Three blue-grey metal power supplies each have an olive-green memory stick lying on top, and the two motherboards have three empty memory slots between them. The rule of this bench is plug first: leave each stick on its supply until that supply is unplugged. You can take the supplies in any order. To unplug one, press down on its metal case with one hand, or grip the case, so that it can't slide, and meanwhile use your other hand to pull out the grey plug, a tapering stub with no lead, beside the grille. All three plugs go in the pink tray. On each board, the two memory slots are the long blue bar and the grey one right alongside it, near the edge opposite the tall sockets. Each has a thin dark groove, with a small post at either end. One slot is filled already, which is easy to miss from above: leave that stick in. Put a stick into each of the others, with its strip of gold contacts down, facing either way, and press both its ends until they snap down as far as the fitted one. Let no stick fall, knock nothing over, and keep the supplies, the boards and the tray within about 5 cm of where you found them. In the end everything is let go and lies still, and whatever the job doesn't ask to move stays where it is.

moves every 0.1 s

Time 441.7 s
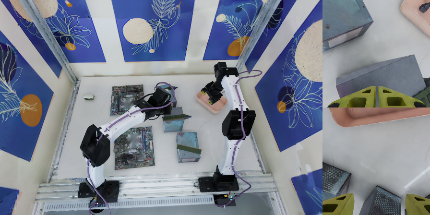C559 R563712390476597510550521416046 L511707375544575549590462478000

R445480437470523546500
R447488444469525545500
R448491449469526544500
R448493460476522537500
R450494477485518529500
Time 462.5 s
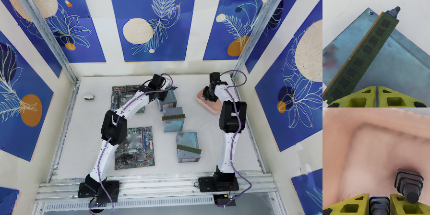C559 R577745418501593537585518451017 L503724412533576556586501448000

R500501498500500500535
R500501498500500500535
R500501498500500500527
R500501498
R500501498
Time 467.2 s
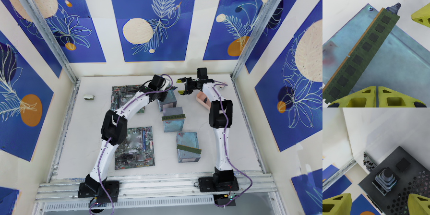C559 R526732431421552531520571433051 L503725411533577555586501448000

R488515501 L500508500498500500500
R490518502 L499511500
R492518503497502499500 L499513499497500501500
R495514504498502499500 L499515499497500501500
R496508506 L499517500497500501500
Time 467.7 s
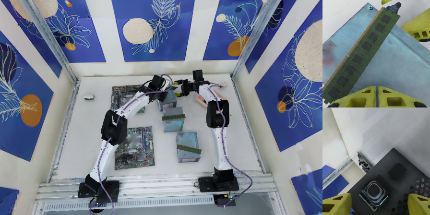C559 R520738430420552529521570432051 L503726411533577555586501448000

R497504508501503499500 L499519499496500501500
R496502509501503499500 L499521499496500502500
R497503508501503498500 L499522499496500502500
R499504507501503498500 L499522499496500502500
R502504505500503498500 L499522499496500502500
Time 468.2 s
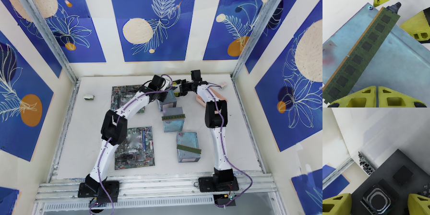C559 R517738431419551529520570432051 L503726411533577555586501448000

R504503505501503497500 L499522499496500502500
R505504505501503497500 L499522499496500502500
R505503505501503497500 L499521499496500502500
R504503505500503498500 L499521499496500502500
R503503503 L499518499496500501500
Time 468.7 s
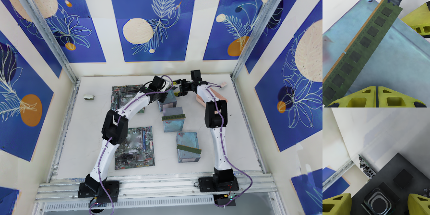C559 R518739432420552530520570432051 L503728411532578554586501448000

R502502502 L499509500
R502501501 L499505500
L499505500
L499505500
L499505500
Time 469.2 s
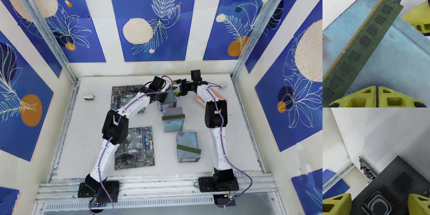C559 R518739433421553531520570432051 L503729411532578554586501448000

L499505499
L498505499
L498505499
L498505499
L498505499
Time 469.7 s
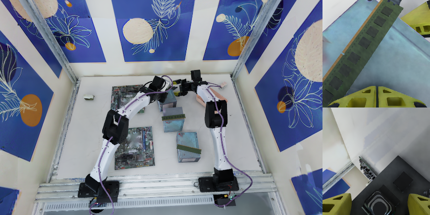C559 R518739433421553531520570432051 L503729412533578554586500448000

L498505498
L498504498
R500500499500499500460 L493527490493500505500
R499500499500499500460 L488551482487500508500
R499500499500499500469 L483569473482499511500
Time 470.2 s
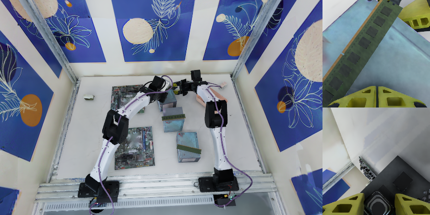C559 R518739433421553531520570432027 L503729412533578554586500448000

R499500500500499500475 L478586465477499515500
R503498501501504496475 L475589464476499515500
R505497502502508492475 L472592463476499516500
R511494504504516485490 L471593463476498517500
R516491505506522479490 L469593463476498517500
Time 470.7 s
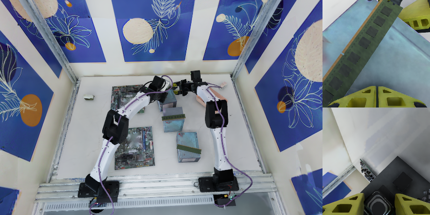C559 R519739433425555536519570431027 L503729412533578553586499448000

R521488507509524471490 L468593464476498518500
R524485509510523468490 L467594463475497518500
R525483510512517464490 L467593463475498518500
R530480511514512460490 L467593463475498518500
R534478511516508458490 L467593462475498518500
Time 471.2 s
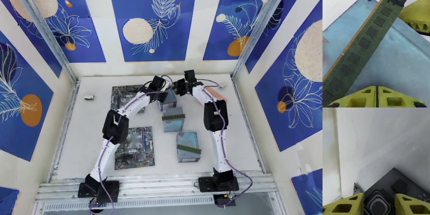C559 R520738433452571552532569435027 L504729412533578554586499449000

R539477512516507456490 L467594462475498518500
R539476512513507466490 L467593462475498518500
R542475513510508475490 L467593462475498518500
R545474514509508482490 L469593461475499517500
R547472514508507484490 L471592461475499517500
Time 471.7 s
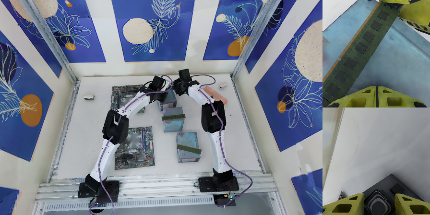C559 R520736433466575556548565441027 L504729412533578554586499449000

R548472515508508486490 L480573470481500513500
R538470512507506490490 L488554478486500509500
R520470507506503493490 L494527488493500505500
R509471503505501495490 L500500499500500501500
R504472502505500496490 L500490499502500500500
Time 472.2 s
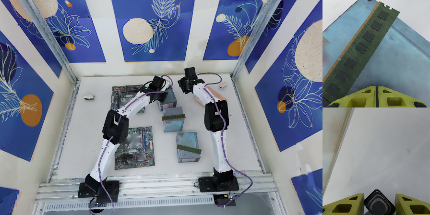C559 R533736437478576560549562439027 L504729412533578554586499449000

R503473502505500496490 L500480498503500499500
R503473502505500496490 L500481498
R503473502505500496490 L500482498
R503474502505500497490 L500482498
R501476501504500498490 L500482498
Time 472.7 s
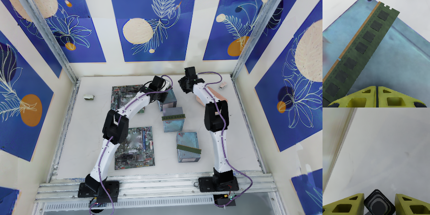C559 R535734438480577561551561440027 L504729412533578554586499449000

R500478501504500499490 L500482498
R499482501503500500490 L500482498
R498490501 L500483498
L500483498
R499505499 L500483498
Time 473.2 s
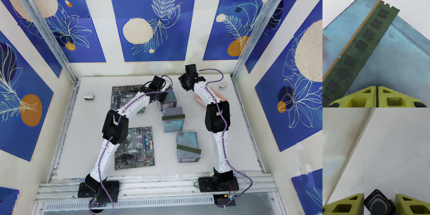C559 R534728438480574564551564443027 L503729411533578553586499449000

R500507499 L501483500
R500506499 L503483502503501498500
R500506499 L503486503503501498500
R500505500 L503489503503501499500
R500505500 L503492503
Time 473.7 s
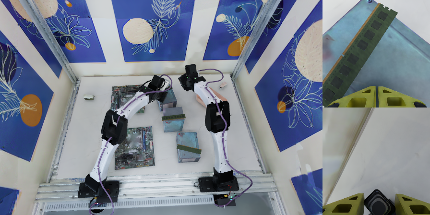C559 R534728438480574564551563442027 L503727411533578553586499449000

R500505499 L503494503
R500505500 L503494503
R500505500 L502494503
R500505500 L502494503
R500505499 L502494503
R500505500 L502495503
R500505500 L502497502
R500505500
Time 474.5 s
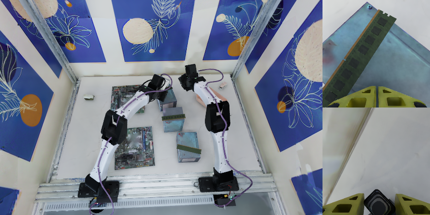C559 R534728438480574564552563442027 L503725411533577554586499448000

R500504500
R500504500
R500504500
R513494500498501500490 L498484502500503499540
R526483501496502499490 L497468504500507499540
R543473494491504497490 L490456506502519497530
R558469487487506495490 L479460507501529497507
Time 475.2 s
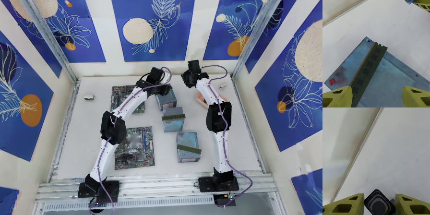C559 R538721439482575564551563441027 L505711414540571558582501442043

R568487472481506493490 L468504505501536498500
R567508459475506492490 L466538504503539497500
R563532449470505492490 L477572494500536498500
R560536447471505493490 L490572488502531496500
R557544449473505494490 L504543490504523494500
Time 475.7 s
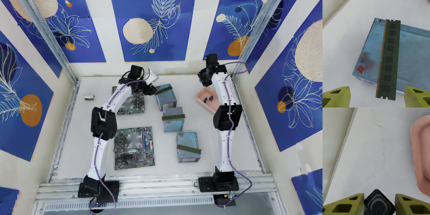C559 R566716429494588548546545423027 L489719417561568541555502416046

R555548450475505494490 L509519494505515494500
R546551452478504495490 L510504497504510494500
R537544458483503496490 L508508496501506496500
R524532472491501497490 L505513494498504497500
R515520487499500497490 L503515493496503498500
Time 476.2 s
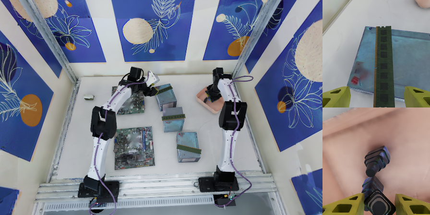C559 R580742413499598519542518411027 L492718417568562540547506412046

R510513499505499497490 L502514493496502499500
R508512504507499497490 L501510495497502500500
R508502505507499497490 L500509497
R508493506506500497490 L500507499
R507493503504500497490 L499507499
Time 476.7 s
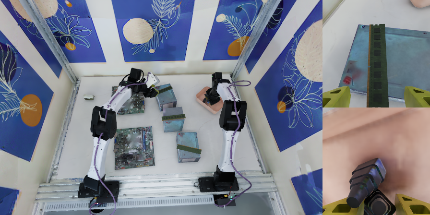C559 R581748413499597523543521412027 L493720416569562537545504411046

R507493500502500498490 L499507499
R507494498 L499507499
R507494497 L499507499
R507494497 L499507499
R506493497 L499507499
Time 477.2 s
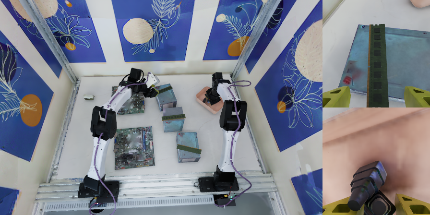C559 R582748413500597523544521412027 L493720416569562537545504411046

R504493498 L499506499
R502494500 L499506499
R500495500 L499506499
R499497500 L499506500
L499506500
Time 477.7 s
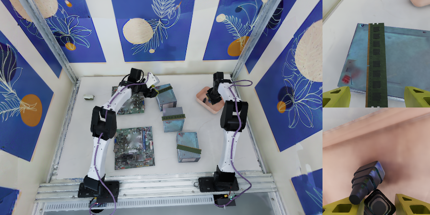C559 R583747413501597524544521413027 L493720415569562537545503411046

L499505500
L500503501
hold
hold
L500498501
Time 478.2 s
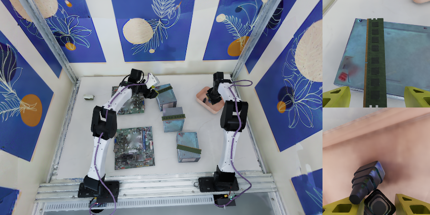C559 R583747413501597524544521413027 L492722415569563536545502411046

L500497502
L500497502
L500496502
L500497502
L500497502
L500497502
R499500500500500500514 L498503502500500500500
R499500500500500500513 L496509502499500500500
R499500500500500500511 L495516502498500501500
L496520501497500501500
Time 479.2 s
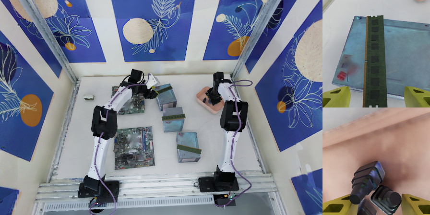C559 R583747413501597524544521413038 L492724415569564535544502410046

R500485500 L496519501497500501500
R500470499 L496516501497500500500
R500453499 L496512501
R500442499 L496509501
R488443497501499500500 L496505501
